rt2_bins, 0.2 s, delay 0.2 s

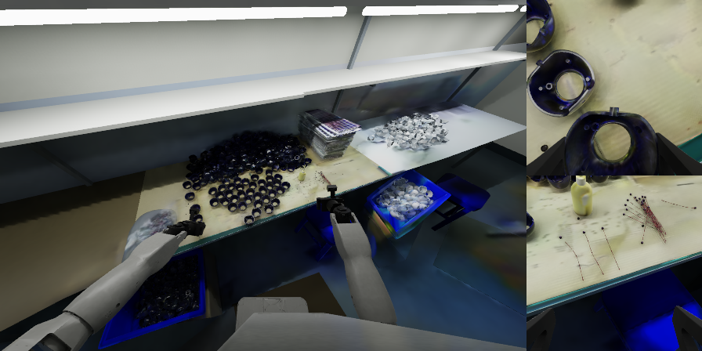R 600 -292 197, 79 -9 -60, -1 -99 13, 89. L 494 439 72, 50 -6 -86, -14 -99 -1, 64. Base. Camera 157 62 913, 65 0 -76, 0 -100 0

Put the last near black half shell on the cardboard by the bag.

0 128 128 128 128 128 128 3 122 131 116 128 130 128 87 128 128 128
